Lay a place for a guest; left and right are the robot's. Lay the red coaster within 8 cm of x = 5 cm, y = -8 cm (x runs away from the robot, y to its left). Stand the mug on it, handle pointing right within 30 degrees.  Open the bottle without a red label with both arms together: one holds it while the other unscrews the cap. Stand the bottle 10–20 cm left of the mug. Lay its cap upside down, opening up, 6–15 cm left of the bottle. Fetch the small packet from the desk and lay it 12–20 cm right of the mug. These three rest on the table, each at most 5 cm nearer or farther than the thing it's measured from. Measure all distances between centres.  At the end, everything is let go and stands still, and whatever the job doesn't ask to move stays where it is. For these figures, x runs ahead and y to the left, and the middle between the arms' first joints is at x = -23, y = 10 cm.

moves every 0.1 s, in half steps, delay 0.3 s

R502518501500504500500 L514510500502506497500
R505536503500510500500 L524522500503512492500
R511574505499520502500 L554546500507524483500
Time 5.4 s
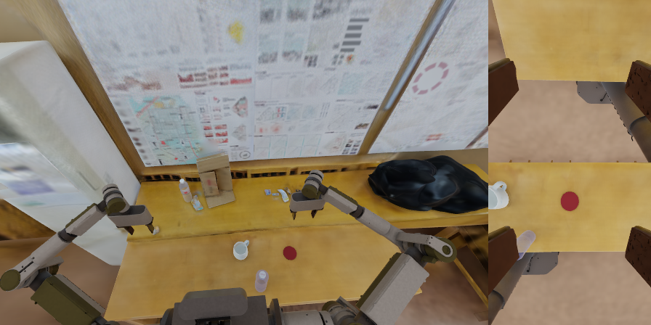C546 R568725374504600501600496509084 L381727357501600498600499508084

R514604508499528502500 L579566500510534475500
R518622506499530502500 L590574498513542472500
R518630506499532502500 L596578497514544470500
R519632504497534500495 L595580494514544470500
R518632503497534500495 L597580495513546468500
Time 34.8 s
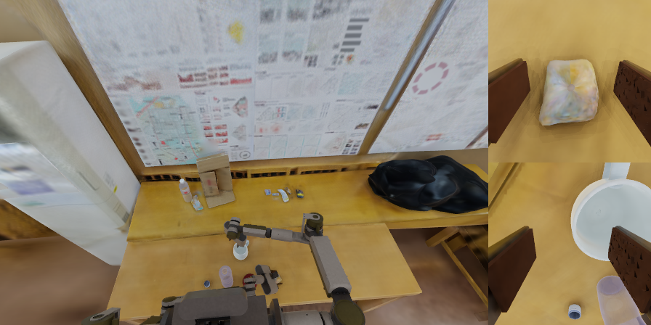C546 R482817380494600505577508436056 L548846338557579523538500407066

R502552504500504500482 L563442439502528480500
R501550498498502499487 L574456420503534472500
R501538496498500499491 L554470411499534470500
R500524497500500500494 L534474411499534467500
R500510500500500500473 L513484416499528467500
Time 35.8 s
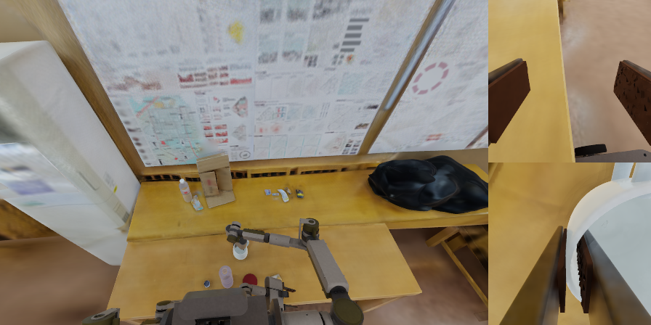C546 R483831382495600505574507434007 L565827308587549494494497400066

R514460473500512500494 L481496440498514479500
R528460447500524500494 L486498461495508487500
R542480417500536500494 L493500483497504493500
R554500401502546501494 L498500496
R558500389499546502494
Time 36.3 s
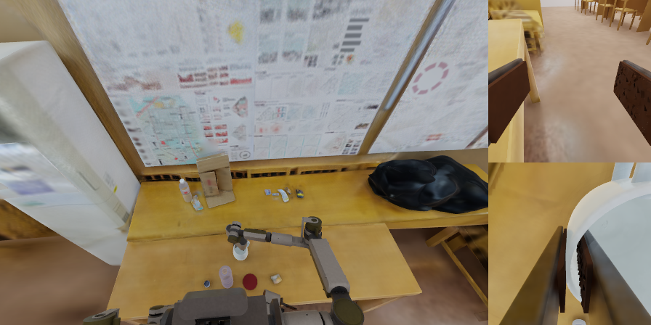C546 R485825377495600505570507429007 L561824286594525476475500403066

R559490387499546502494
R548500406500540500494
R538518424498532499494
R520530458500516500494
R506536485
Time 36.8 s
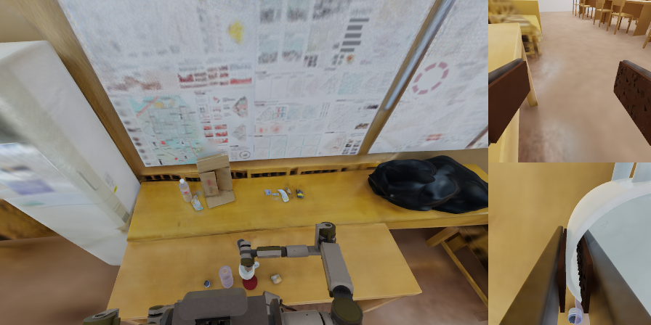C546 R498823352497600507535508407007 L561824285594523475475500403066

R501526498
R501516498
R500508500500500500524
R500502500498500499524
R500500500500500500511
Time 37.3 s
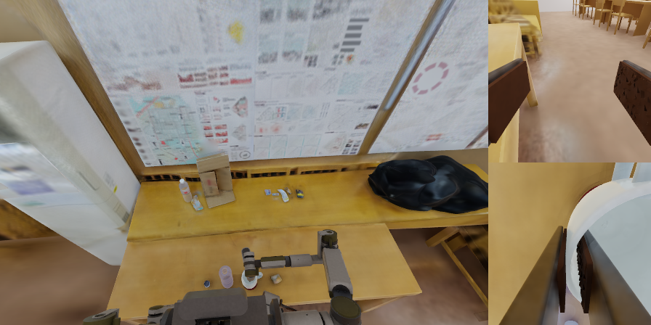C546 R502829344498600508524508403007 L561824285594523475475500403066

hold
hold
hold
hold
hold
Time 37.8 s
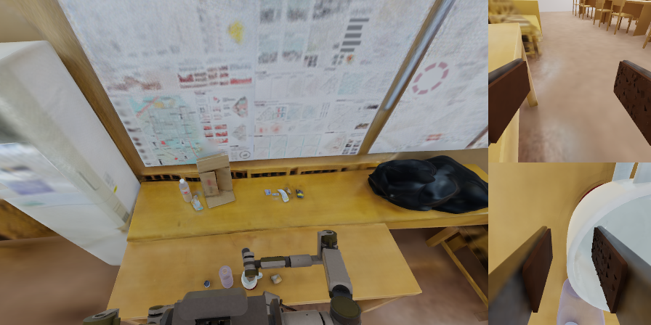C546 R502830344498600508524508403030 L561824285594523475475500403066

R500488500
R500478500
R499450502
R498428503
R498422520500500500514
R497424535500500500514
R498444533502500501510
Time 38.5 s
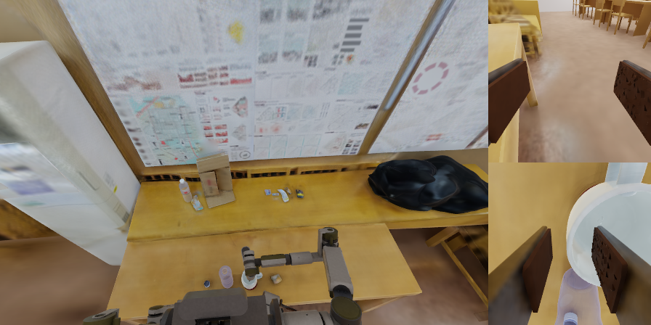C546 R502822344498600507525507403030 L561824285594523475475500403066

R498466523503500500506
R500486510
R499496504
hold
hold
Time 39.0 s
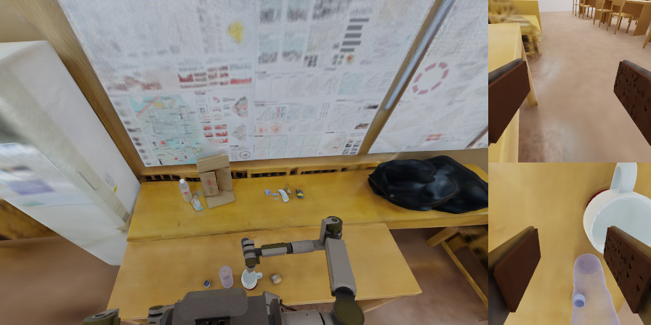C546 R502809349498600507525508403049 L561824285594523475475500403066

hold
hold
hold
hold
hold
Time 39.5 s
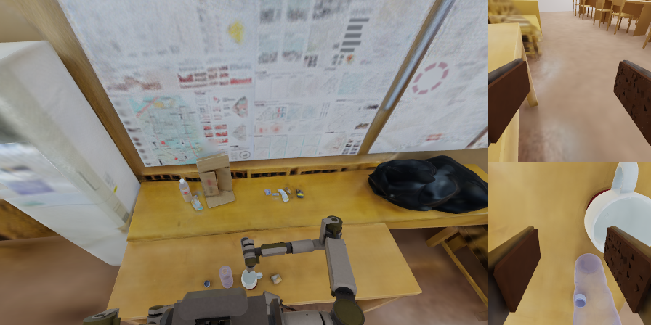C546 R501808350498600508525508403049 L561824285594523475475500403066

hold
hold
hold
hold
hold
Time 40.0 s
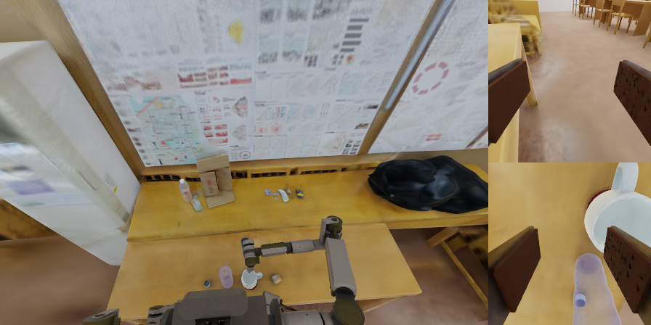C546 R501808350498600508525508403049 L561824285594523475475500403066

done
